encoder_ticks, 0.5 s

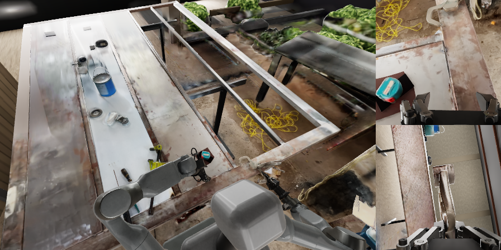R joints 38 -43 -122 90 -42 29 62, 252 -541 16, 99 14 6, -4 -14 99, 13. L joints 114 73 -94 -107 -90 31 20, 362 -164 164, 5 -57 -82, -97 15 -17, 72. Camera -13 156 1178, 58 -28 -77, -44 -90 0
2486,1555,661,3070,1569,2374,2757,13,3348,2880,980,825,1022,2402,2275,72

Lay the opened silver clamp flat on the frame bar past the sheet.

2485,1558,659,3069,1571,2369,2760,50,3348,2880,980,825,1022,2402,2275,72
